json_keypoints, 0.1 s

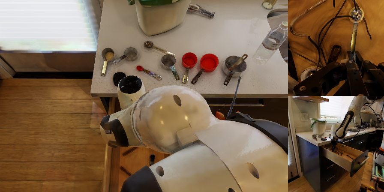R 516 74 -140, 1 0 -100, -35 94 0, 8. Camera 224 104 691, 44 -11 -89, -24 -97 0
{"arm": {"points": [515.6, 73.9, -19.8, 521.3, 60.6, -139.8, 511.6, 87.0, -139.9]}}

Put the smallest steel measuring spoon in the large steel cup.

{"arm": {"points": [513.2, 75.6, 17.6, 516.7, 66.7, -102.4, 509.8, 85.5, -102.4]}}
